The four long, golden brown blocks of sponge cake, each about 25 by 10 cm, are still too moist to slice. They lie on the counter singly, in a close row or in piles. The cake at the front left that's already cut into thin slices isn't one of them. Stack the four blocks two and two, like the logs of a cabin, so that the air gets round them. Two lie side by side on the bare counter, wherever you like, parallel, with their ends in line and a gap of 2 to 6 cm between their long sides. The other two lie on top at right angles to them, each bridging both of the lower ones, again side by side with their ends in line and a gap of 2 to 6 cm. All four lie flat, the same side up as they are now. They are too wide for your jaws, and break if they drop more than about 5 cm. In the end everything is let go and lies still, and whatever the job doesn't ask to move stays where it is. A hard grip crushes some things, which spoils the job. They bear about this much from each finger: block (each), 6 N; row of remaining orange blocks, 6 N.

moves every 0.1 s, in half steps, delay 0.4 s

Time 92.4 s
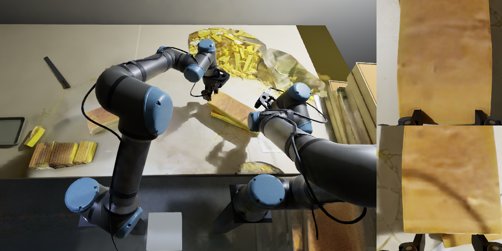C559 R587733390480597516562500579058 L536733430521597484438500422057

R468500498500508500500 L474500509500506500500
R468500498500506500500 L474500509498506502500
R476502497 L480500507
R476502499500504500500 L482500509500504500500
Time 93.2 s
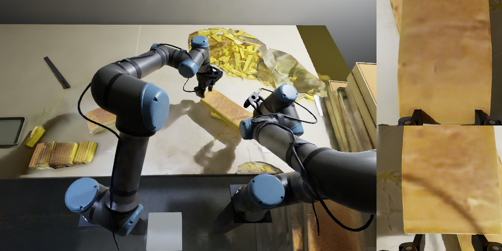C559 R576734389481597517567500574058 L529733433519597483433500426057

R468500500 L474500509500506500500
R468500500500506500500 L476500509
R476500499 L480500507500506500500
R476500499500504500500 L480500507
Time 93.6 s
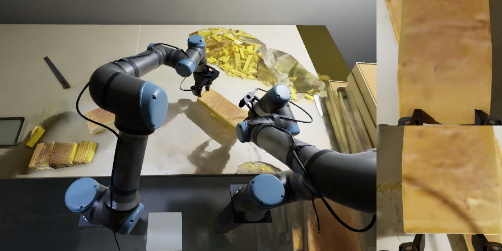C559 R570733389481597518570500571058 L524734435518597481430500429057

R476502499500504500500 L478500507500506500500
R468500500500506500500 L474500509
R468502500 L474500507500506500500
R468500502502504498500 L474502507
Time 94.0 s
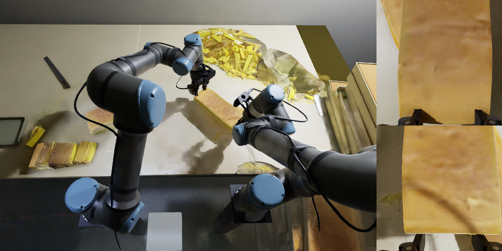C559 R565733389482597518572501569058 L521734436518597481428500431057

R468502502502506498500 L474502507498506500500
R468500502500506500500 L474500509
R476500499 L480500505500504500500
R478500501500502500500 L480502507500504500500
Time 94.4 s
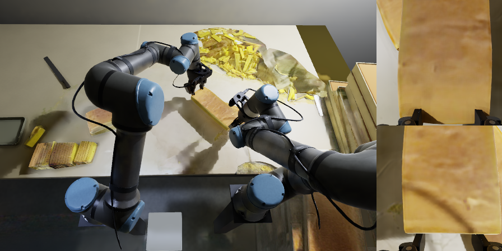C559 R559734389482597519574501567058 L516734438518597481426500433057

R474500501500504498500 L476500507
R468500502 L472500508498504500500
R468500502500506500500 L472502508500504502500
R468502502 L472502508
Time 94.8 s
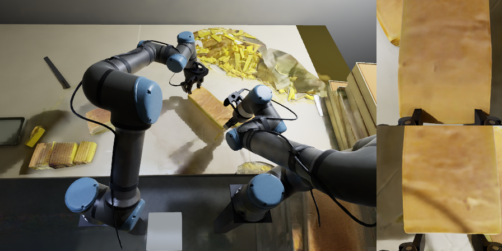C559 R554734390483597519576501565058 L513734439517597481424500435057

R468500504500506500500 L472502508500504500500
R468500504 L472500508498504500500
R472500504500504500500 L476500505
R472502502 L476502505500504500500
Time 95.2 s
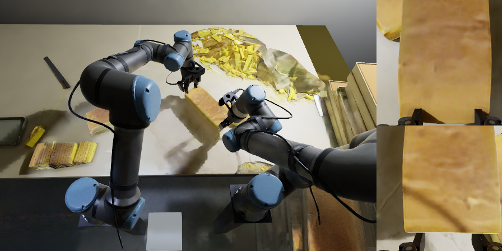C559 R548733390483597520578500563058 L508734440516597480422500437057

R470504504502504500500 L474504507
R468504504 L472504508500504500500
R468504504500506500500 L472504508
R476502503 L478504505498504500500
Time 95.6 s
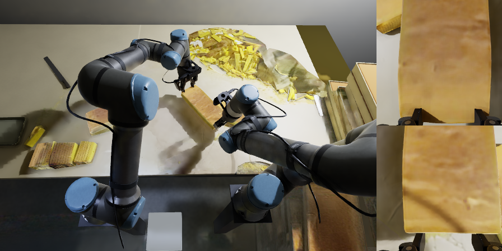C559 R543734390484597520579501561058 L504734442516597479421500439057

R478508503 L478510505
R478514503502502498500 L480514505500504500500
R474518503 L474522505
R474518503500504498500 L476524503
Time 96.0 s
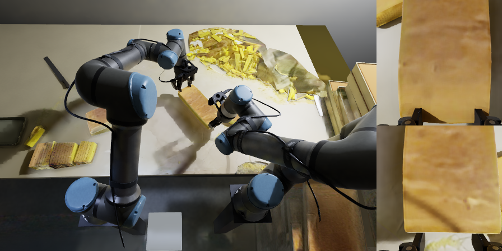C559 R537734390484597520581501559058 L499734443515597479420500440057

R476520503 L474524503498502500500
R474518503 L474524505
R472518504502502500500 L474524505498504500500
R478514503 L478522503
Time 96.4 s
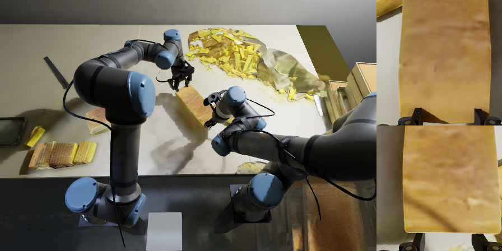C559 R533737391485597521581500558058 L495736444515597479419501442057

R478514503502504500500 L478520503
R478516503 L476520503498502502500
R472516504 L472520506
R472516504500502500500 L472520506
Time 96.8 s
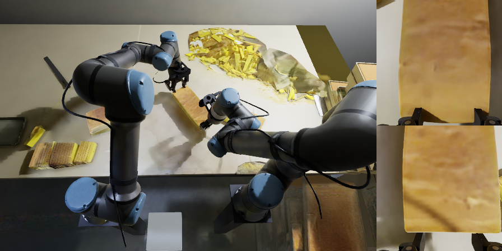C559 R528740391485597521582500557058 L491739445515597479417501444057

R482510503 L480514503
R480506503 L480512503500502500500
R476500505 L476508503
R468500506500502500500 L468506506
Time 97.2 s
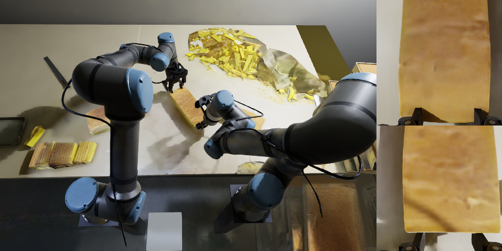C559 R523742392485597522583500556058 L487742446514597479417500444057

R468502506 L468502506498502500500
R470502504500504498500 L468502506
R468502506 L468502506
R470502506 L468504506500502500500
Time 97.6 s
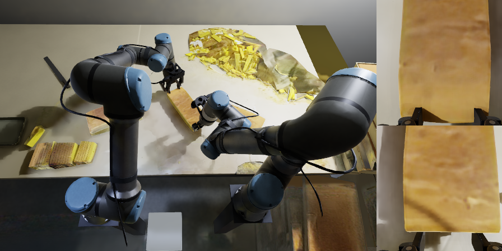C559 R518743392485597522583500555058 L484743447514597479416500445057

R472502506500502500500 L472502504
R474502503 L472502504
R476502503 L474502503
R476502505 L474502503
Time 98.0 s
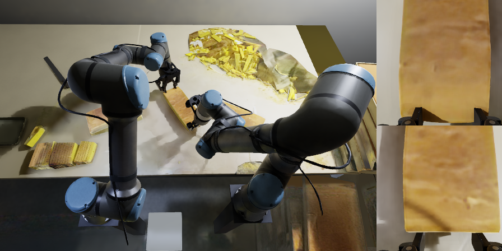C559 R512743393486597522584500554058 L478743448514597478416500446057

R480502505 L476502503500502500500
R480502505500502500500 L478502503
R484502503 L480502501
R486502503 L482502503
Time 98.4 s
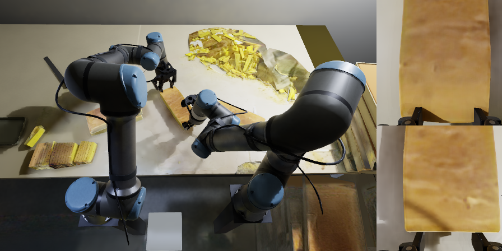C559 R508743393486597522585501553058 L474744449514597478415500447057

R488500503 L484502501
R488502505 L486502501
R490502505 L486502501
R492502504 L488500501
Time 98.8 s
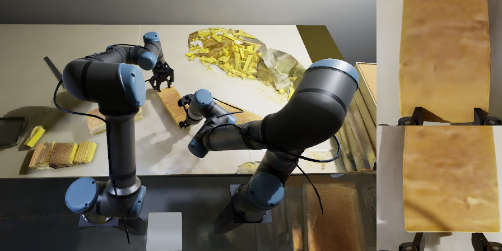C559 R504743394486597521585501552058 L471744450514597478415501448057

R494502502 L490504501
R496506502 L494506500
R498508502 L496510498
R498508502 L494512498
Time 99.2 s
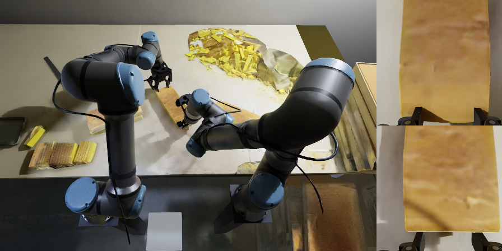C559 R502744394486597521585501553058 L469744450514597479415501448057

R498506502 L494512498
R500506502 L494510498
R500506502 L496510498
R502506502 L496510498
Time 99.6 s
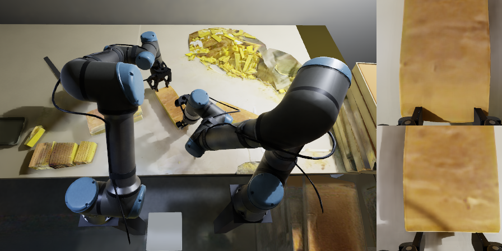C559 R501745394486597521585501552058 L468744450514597479415501448057

R502506502 L498512498
R504506502 L498512498
R504508502 L498512498
R504508500 L498512498
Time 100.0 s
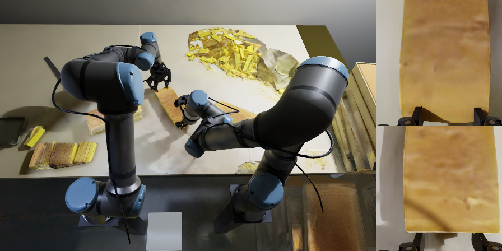C559 R501745394486597521585501552058 L468745450514597479415501448057

R504508500 L498512498
R504506500 L498510498
R504506500 L498510498
R504508500 L498510498
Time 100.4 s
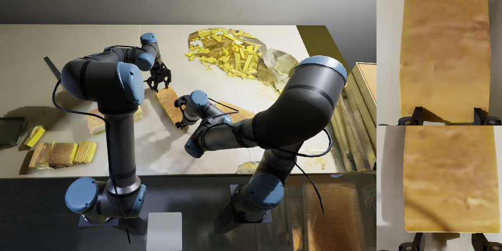C559 R501746394486597522585501553058 L468746450514597479415501448057

R504508500 L498510498
R502506502 L498508496
L498508496
L498506496
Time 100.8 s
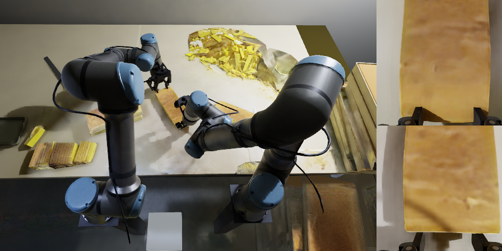C559 R501747394486597522585501552058 L468747451514597479415501448057

L498506498
L498506498
L498504498
hold
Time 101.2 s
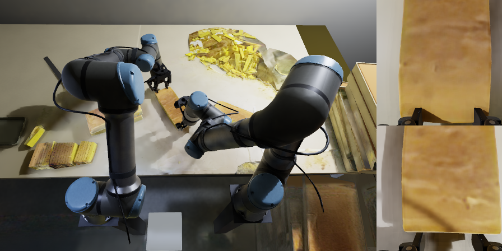C559 R501748394486597522585501552058 L468747450514597479415501448057

hold
R504500496 L496502502
R506500492 L494502506
R507498490 L489500517
R505496488 L485496525
R505496488 L482496531
R507498488 L484496527
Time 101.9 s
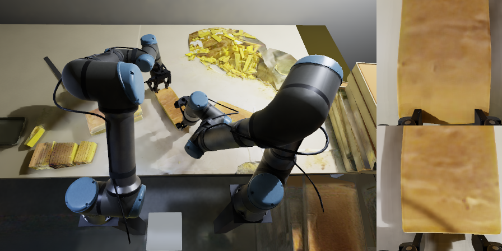C559 R502748394486597522585500552058 L467748450514597478415500448057

R506488492 L489486517
R502476496 L494474508
R500466498 L498464504
R498466500 L498460506
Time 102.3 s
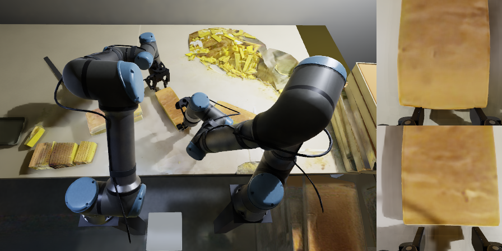C559 R502747393486597522585500552058 L465748455514597478415500448057

R500466500 L498460506
R498466500 L498462506
R500466500 L498460506
R500468500 L498462504
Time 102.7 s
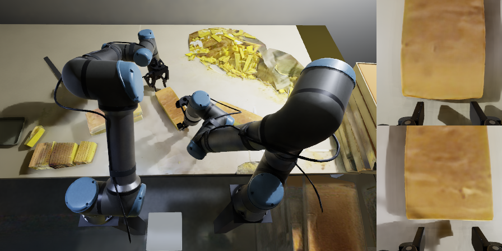C559 R503742392486597522585500552058 L464743455514596477415500448057

R500480498 L498472504
R500490498 L498484504
L498492504
L498494504
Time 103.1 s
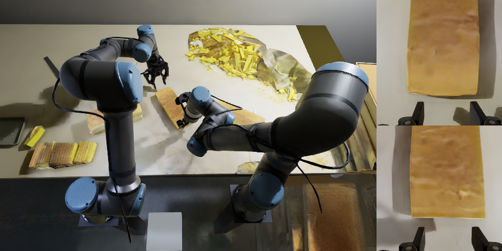C559 R503737393486597522585500552058 L464737455514596477415500448057

L498496504
hold
hold
hold
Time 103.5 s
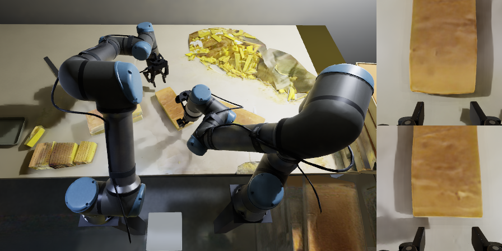C559 R503735393486597522585500552058 L464736456514597478415500448057

hold
R504500502
R512500507500500498500
R527500515500496496500
R543500522500494496500
R558500529498490496500
R572500534498490496500
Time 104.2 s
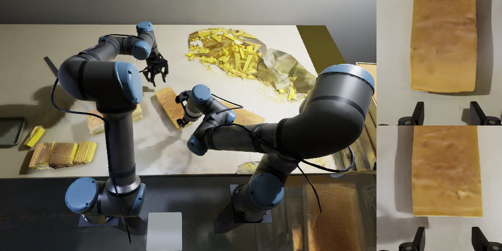C559 R503735393486597522585500552058 L464736456514597478415500448057

R586502535496486494500
R594500537498486496500
R604500534496484496500
R612498530496482498500
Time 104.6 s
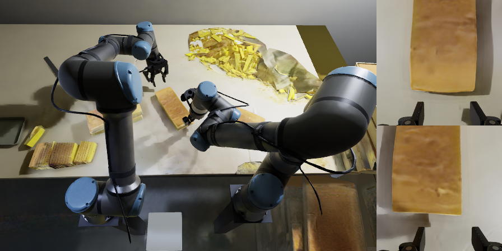C559 R513736397488597520582499557058 L464736456514597478415500448057

R622500523496480496500
R625498519496480498500
R627498513496480500500
R631496507496480502500
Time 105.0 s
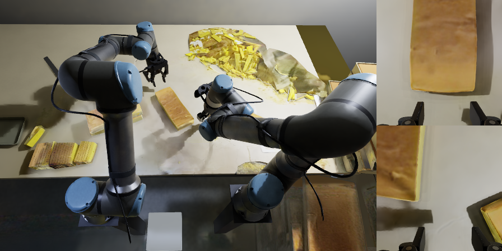C559 R531736403489598516576498565058 L464736456514597478415500448057

R628494501498480502500
R626494493500480502500
R621494487500482504500
R617494479502482506500
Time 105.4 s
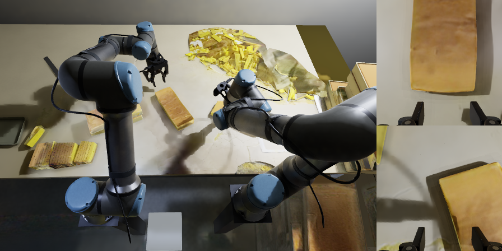C559 R554736405487598512567500574058 L464736456514597478415500448057

R609496476502482506500
R601494472504482506500
R590496471502484504500
R583494471504488504500
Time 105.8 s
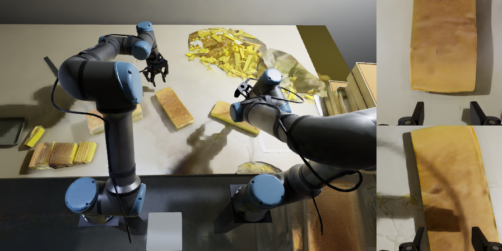C559 R577735403484598510558501581058 L464736456514597478415500448057

R571494474504488504500
R561494475504490504500
R547496477502492504500
R533496484502494502500
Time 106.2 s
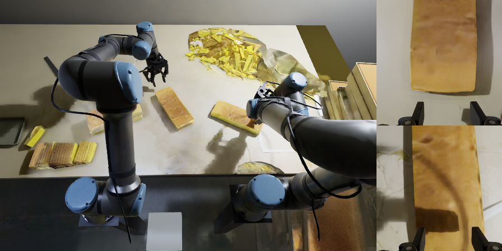C559 R594734398480597510549501587058 L464736456514597478415500448057

R520496491
R510498497
R504498500
hold
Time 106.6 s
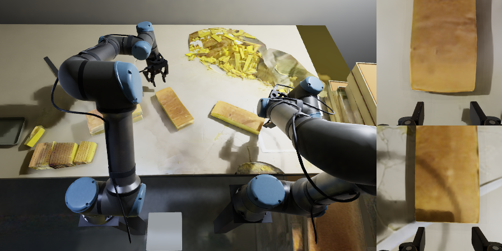C559 R603734393477597511545501590058 L464736456514597478415500448057

hold
hold
L508500498
L526500495500496502500
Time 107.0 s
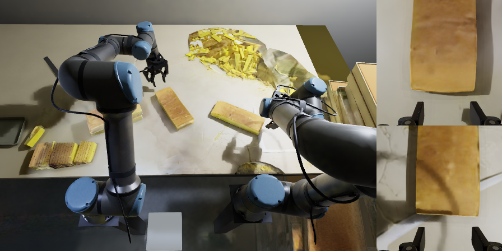C559 R604733393477597511544501590058 L464736456514597478415500448057

L555500489500490502500
L587500481500482504500
L611500474502476502500
L630500465502472502500
L642498456502470502500
L649496447502468502500
L651496437500466500500
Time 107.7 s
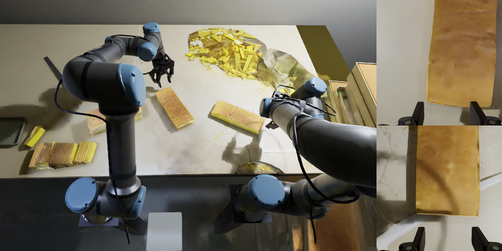C559 R604733393477597511544501590058 L477735454514597480420499440057

L650496431500466498500
L644496428500468496500
L632494426500472496500
L614494429498474496500
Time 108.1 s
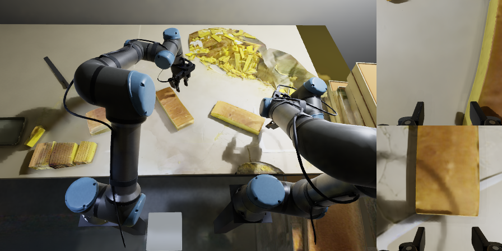C559 R604733393477597511544500590058 L503735445517597485434500425057

L595494439496478498500
L571498450498484498500
L544498467498490498500
L519500483
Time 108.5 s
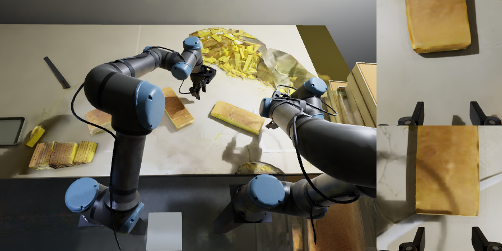C559 R604733393477597511544500590058 L527734433522597488449501414057

L506500494
L502500496
hold
hold
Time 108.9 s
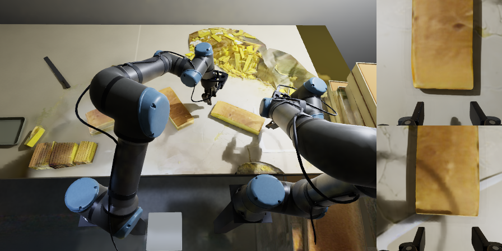C559 R604733393477597511544500590058 L536734426524596488457500410057

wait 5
R500512502502502500500 L502512504500502500500
R502522502 L504522508
R502530500500504500500 L507530512500504500500
R500526500 L505528510
R500518498 L502520506
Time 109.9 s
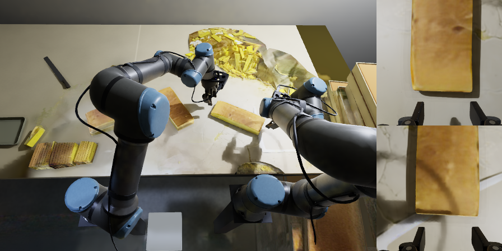C559 R604733393477597511544500590058 L536734426524596488456500410057

R498518498 L502518504
R500518498 L500520502
R498522498 L500524500
R500520498 L500524500
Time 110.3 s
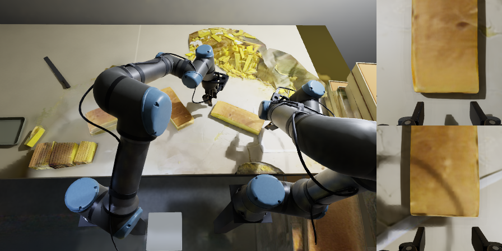C559 R604738394477597512545500589058 L537738427523596488455500411057

R500518496 L500522500
R500516498 L500520500
R498514496 L500518500
R498514498 L500518500
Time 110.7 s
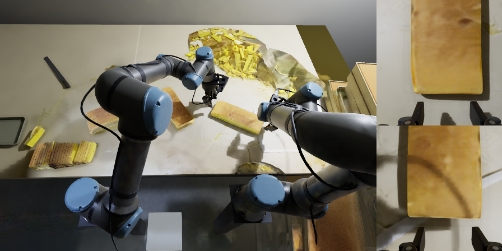C559 R604741394477597512545500589058 L537741428523596488455500411057

R498514496 L500516500
R500512498 L500514500
R500510498 L500514500
R500510498 L500514500
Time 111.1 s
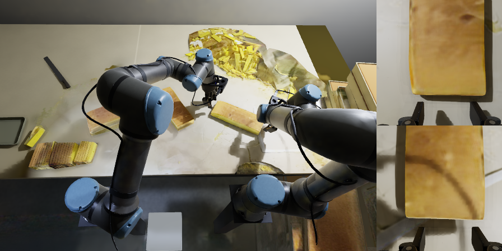C559 R604743393477597512545500589058 L537743428523596488455500411057

R500508498 L500514500
R500508496 L500512500
R500508498 L500512500
R498508498 L500510498
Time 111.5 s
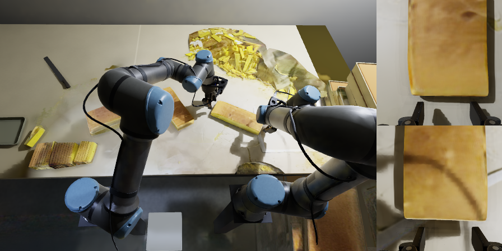C559 R604745394477597512545500589058 L537745428523596488455500411057

R498508498 L500510500
R498506496 L500508500
R500506496 L500510500
R500506498 L500510500
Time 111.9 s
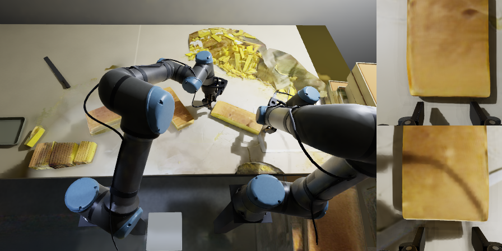C559 R604746394477597512545500589058 L538746428523596488455500411057

R500508498 L500510500
R500508498 L500510500
R500506498 L500510500
R500506498 L500512500
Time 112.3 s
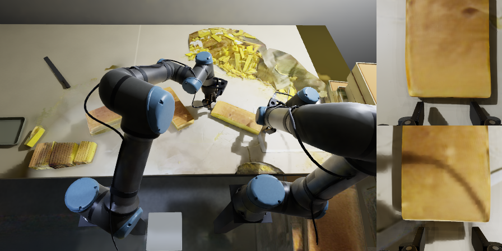C559 R604747394477597512545500589058 L538747428523596488455500411057

R498506498 L498510500
R498504496 L498508500
R498502496 L498506500
L500504502
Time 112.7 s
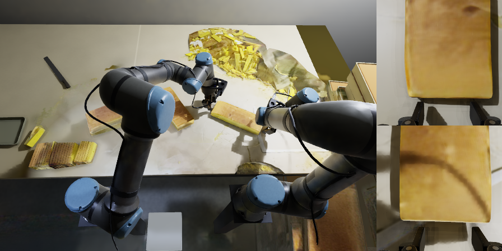C559 R604748394477597512545500589058 L538748428523596488455500411057

L500504502
hold
hold
hold
hold
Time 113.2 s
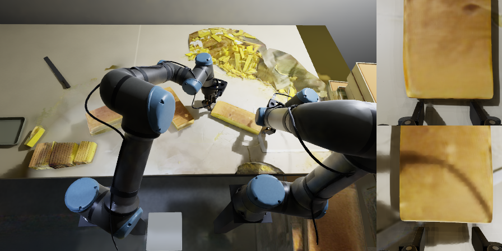C559 R604748393477597512545500589058 L538748428523596488455500411057

R496500502 L508500496
R494500504 L514500491
R490500505 L519500489
R492500504 L520500491
R492500504 L518500491
R494500504 L516500491
R496500502 L510500493
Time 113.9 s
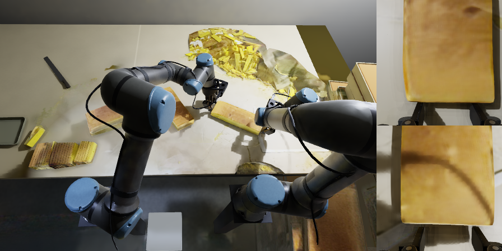C559 R603748394477597511545500589058 L539749427523596488455500411057

R496500502 L508500496
R494500504 L508500498
R494500504 L508500498
R496500502 L504500498
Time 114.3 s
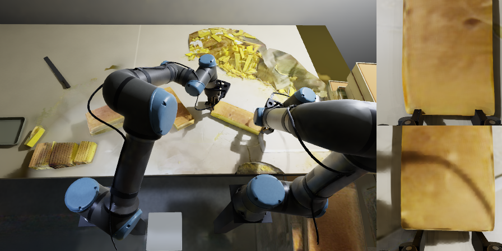C559 R602748394477597512545500589058 L542749425523596488455500411057

L502498496
R500498502 L502498498
R500494502 L502492498
R500490502 L502488498
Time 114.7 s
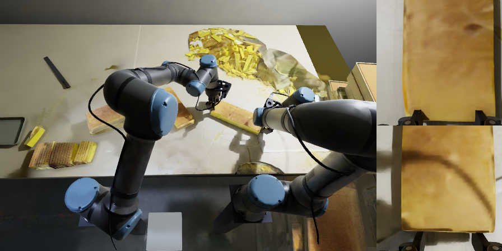C559 R601748394477597511545500589058 L542749425523596488455500411057

R500478502 L502476500
R500470502 L502468502
R500470502 L502468502
R498484504 L502480502
R498494504 L502490500
